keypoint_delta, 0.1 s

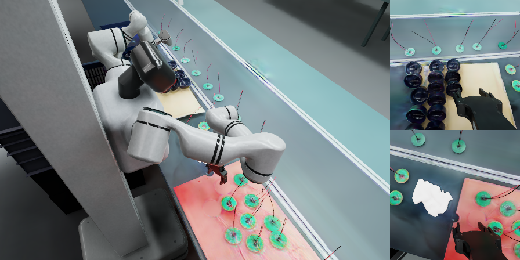R 83 818 521, -1 100 0, 66 1 -75, 64. L -150 740 1066, 29 95 7, 35 -3 -94, 64. Camera 869, 0 73 68, 100 0 0

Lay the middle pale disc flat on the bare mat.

R528501445501501502504499493 L500506496474509499467505496
